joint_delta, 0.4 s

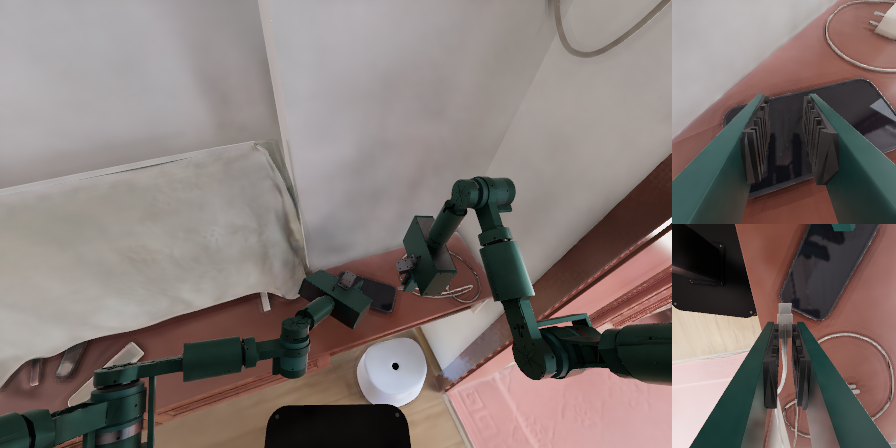R joints -71 98 97 -91 3 113 -83, 415 -178 128, -10 17 -98, 99 11 -8, 10. L joints 58 104 -19 -45 23 41 -71, 460 -52 56, 63 -43 -64, -56 -83 -1, 23. Torso joints 42. Base. Camera 63 -3 832, 61 0 -79, -1 -100 -1

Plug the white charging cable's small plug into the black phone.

R457476443541469401699490 L500500500500500500500499 B500500500
